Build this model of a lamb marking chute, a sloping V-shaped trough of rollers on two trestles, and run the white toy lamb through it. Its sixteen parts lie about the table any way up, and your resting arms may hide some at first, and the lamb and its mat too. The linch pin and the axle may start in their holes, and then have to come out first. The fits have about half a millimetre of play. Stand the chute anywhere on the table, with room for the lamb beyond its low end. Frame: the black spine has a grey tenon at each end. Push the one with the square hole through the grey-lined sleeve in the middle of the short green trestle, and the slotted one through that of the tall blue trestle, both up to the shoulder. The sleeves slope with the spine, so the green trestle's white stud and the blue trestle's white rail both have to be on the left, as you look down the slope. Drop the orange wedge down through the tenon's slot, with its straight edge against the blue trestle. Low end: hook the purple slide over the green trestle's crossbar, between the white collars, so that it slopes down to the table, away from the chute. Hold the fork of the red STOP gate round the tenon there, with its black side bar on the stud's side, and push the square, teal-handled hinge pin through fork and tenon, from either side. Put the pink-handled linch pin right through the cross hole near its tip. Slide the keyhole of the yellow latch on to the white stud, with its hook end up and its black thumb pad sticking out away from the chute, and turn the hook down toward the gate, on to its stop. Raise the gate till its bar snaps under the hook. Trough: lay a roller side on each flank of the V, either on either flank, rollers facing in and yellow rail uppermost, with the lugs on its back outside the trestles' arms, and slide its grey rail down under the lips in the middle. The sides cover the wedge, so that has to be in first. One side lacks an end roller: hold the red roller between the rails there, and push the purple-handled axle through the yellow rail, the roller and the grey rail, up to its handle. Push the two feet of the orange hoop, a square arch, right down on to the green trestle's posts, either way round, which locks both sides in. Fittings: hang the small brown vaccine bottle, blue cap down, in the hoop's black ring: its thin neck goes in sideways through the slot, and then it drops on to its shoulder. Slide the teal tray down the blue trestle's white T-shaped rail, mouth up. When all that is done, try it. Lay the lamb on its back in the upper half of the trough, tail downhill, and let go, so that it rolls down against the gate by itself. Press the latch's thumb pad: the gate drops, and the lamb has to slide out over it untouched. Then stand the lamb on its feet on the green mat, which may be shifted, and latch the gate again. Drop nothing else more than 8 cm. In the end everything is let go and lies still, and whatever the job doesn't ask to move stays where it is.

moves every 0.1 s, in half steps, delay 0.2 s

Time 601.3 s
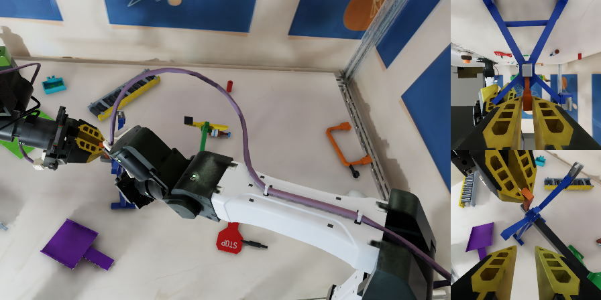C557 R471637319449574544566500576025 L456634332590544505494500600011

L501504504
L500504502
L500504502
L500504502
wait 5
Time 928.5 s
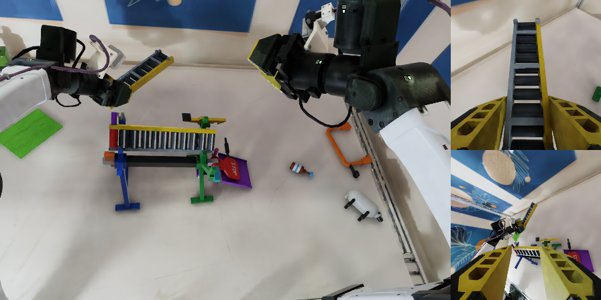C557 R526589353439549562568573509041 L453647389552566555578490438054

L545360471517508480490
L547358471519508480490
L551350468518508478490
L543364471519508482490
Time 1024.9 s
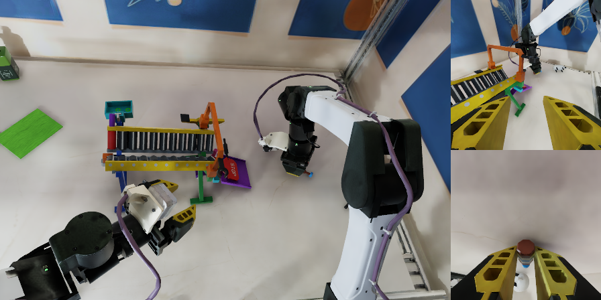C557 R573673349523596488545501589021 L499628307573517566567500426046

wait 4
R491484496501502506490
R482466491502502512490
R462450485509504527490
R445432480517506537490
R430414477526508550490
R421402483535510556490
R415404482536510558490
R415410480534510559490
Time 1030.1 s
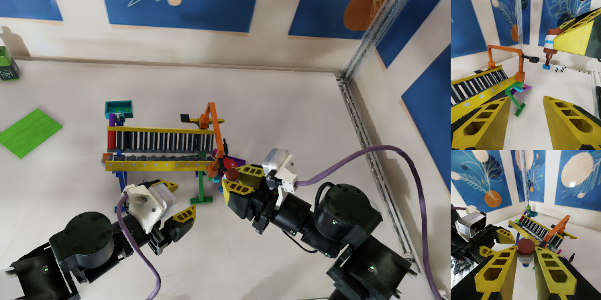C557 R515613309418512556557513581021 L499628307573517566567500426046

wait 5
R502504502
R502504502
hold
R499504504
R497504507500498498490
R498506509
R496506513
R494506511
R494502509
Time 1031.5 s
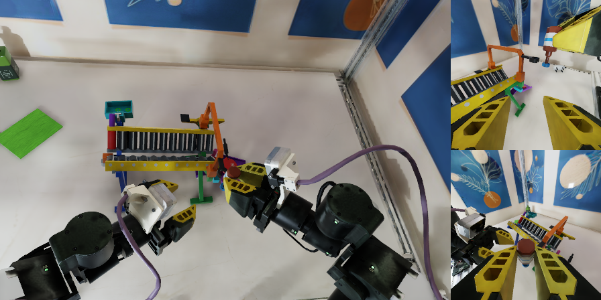C557 R516613310418512557558513580021 L499628307573517566567500426046

R494500509500496498490
R494498509
R493496505
R494502501
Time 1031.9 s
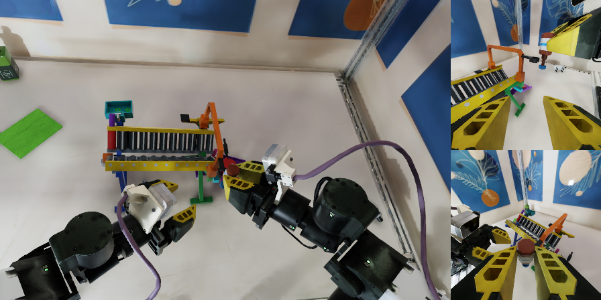C557 R516614312419514557558514580021 L499628307573517566567500426046

R494504499
R494504501
R494502501
R496502501
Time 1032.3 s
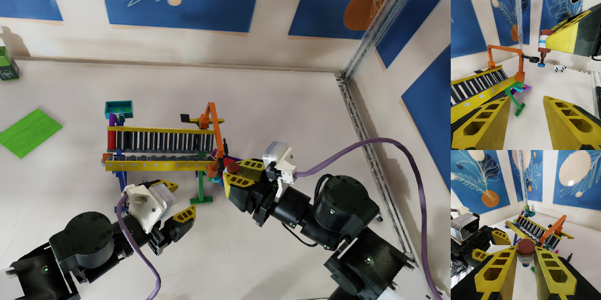C557 R516614312419514556558514580021 L499628307573517566567500426046

hold
R498496500
hold
hold
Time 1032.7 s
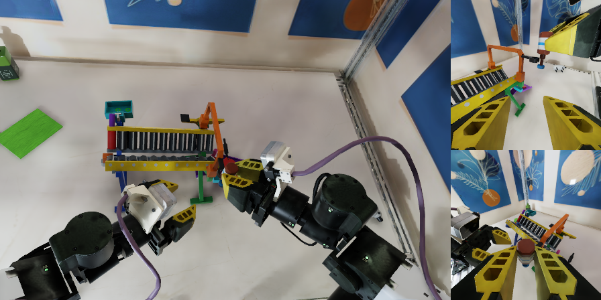C557 R515614312418514555557514581021 L499628307573517566567500426046

hold
hold
R500500502
R499498504
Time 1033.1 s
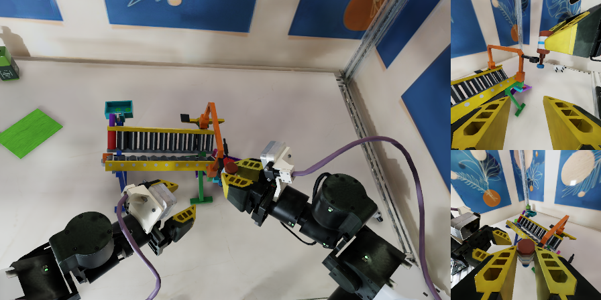C557 R515614312418514555557514581021 L499628307573517566567500426046

R497498507
R497498507
R497498507
R499496506
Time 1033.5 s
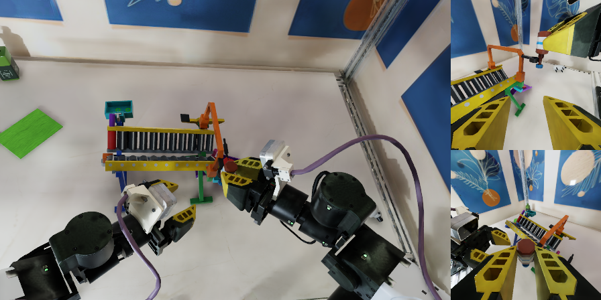C557 R515614313418514555557514581021 L499628307573517566567500426046

R499496506
R499498506
hold
hold
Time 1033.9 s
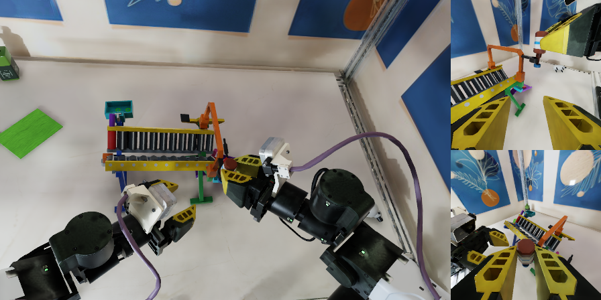C557 R515614314418514556557514581021 L499628307573517566567500426046

hold
hold
hold
hold
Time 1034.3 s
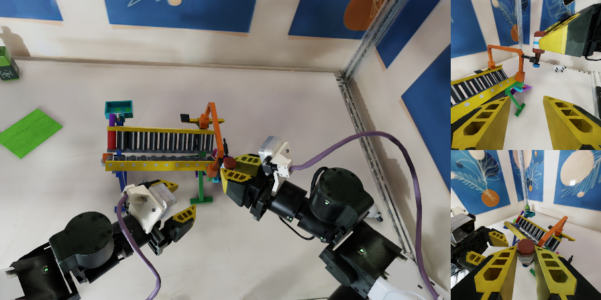C557 R515614314418514555557514581022 L499628307573517566567500426046

R500498502
R501498504
R499498506
R499500506
R499500506
R499500506
R498500502
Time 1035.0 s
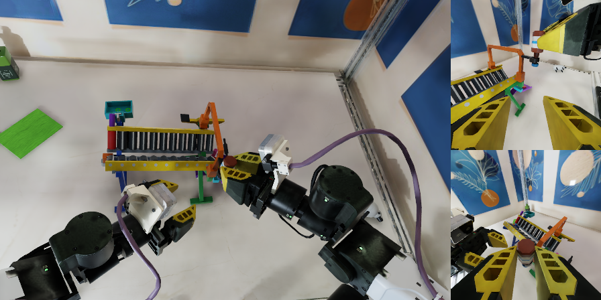C557 R515614316418514555557514581022 L499628307573517566567500426046

R496502499
R496504499
R496508499
R498514498
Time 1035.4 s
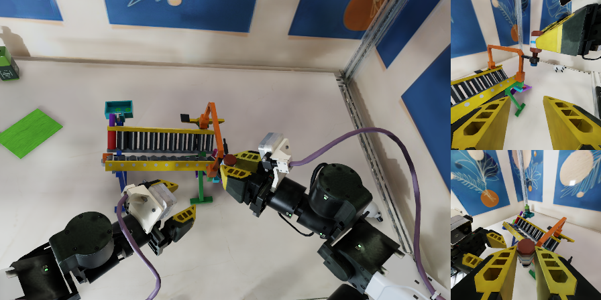C557 R515613316418513555557514581022 L499628307573517566567500426046

R500518498
R500518498
R499520496
R499522496
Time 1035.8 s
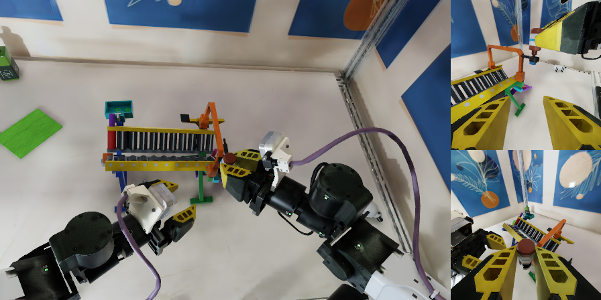C557 R514613316418512556557513581022 L499628307573517566567500426046

R499524496
R499524496
R500524498
R500520498
R502512500
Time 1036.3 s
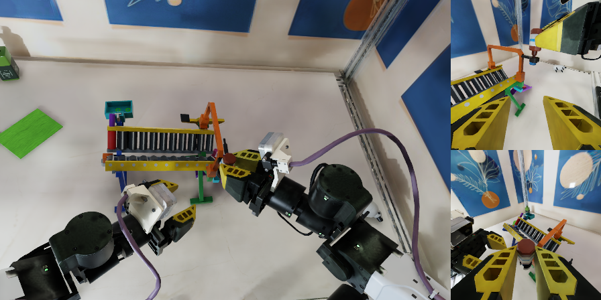C557 R514614316417513555556513582022 L499628307573517566567500426046

R502508500
R502506502
R502504502
hold
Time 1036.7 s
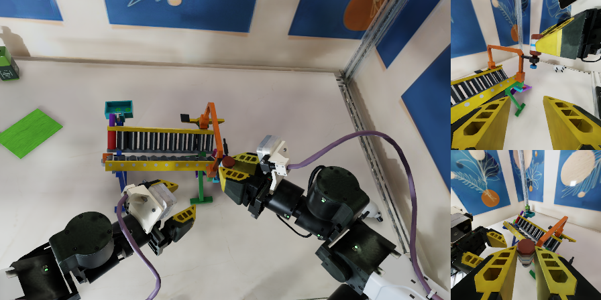C557 R514615316418513555557514581022 L499628307573517566567500426046

hold
R500502502
R500504502502502498490
R498508502
R498510500
R498508498
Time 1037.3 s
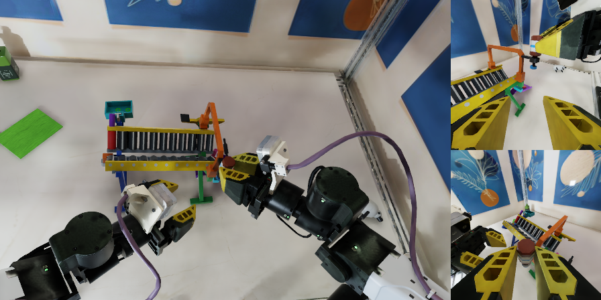C557 R514616316418514556557513581022 L499628307573517566567500426046

hold
hold
hold
R498502500500500498517
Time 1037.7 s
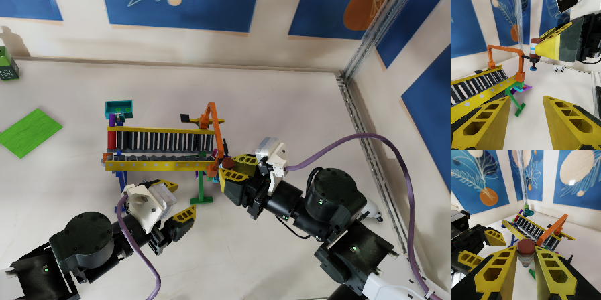C557 R514616316418514556558513581022 L499628307573517566567500426046

R498502500500500498517
R498502500500500498513
hold
hold
